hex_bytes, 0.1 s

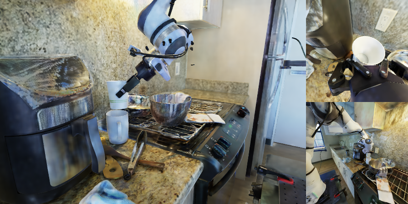R -134 156 724, -76 65 -1, -1 1 100, 80. Camera 335, 0 25 97, 100 0 0

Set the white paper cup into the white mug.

8008008008008008000EC
